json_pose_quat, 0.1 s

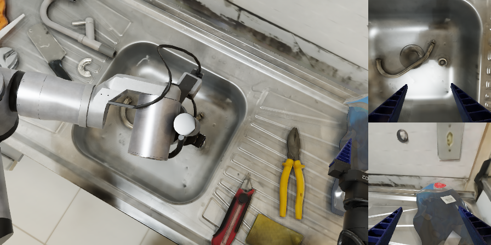R 533 -217 225, 95 15 -28, 15 -99 -4, 103. L 393 178 160, 30 1 -95, 0 -100 -1, 79. Camera 185 45 1029, 25 14 -96, 49 -87 0
{"right": {"position": [0.533, -0.217, 0.225], "rotation": [0.060, -0.798, -0.048, -0.597], "gripper": 0.103}, "left": {"position": [0.393, 0.178, 0.160], "rotation": [0.003, -0.988, -0.001, -0.151], "gripper": 0.079}}

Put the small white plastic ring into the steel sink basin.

{"left": {"position": [0.394, 0.177, 0.162], "rotation": [0.001, -0.988, 0.000, -0.152], "gripper": 0.080}}
